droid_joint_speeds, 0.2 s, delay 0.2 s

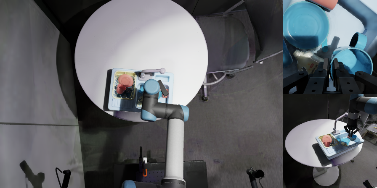R joints -190 -73 97 -109 -93 54, 576 19 158, -10 -4 -99, -89 -44 10, 5. Camera 413 88 1475, 15 -1 -99, -5 -100 0

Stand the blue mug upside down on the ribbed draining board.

[0.00, -0.01, 0.00, 0.00, 0.00, 0.00, 1.00]
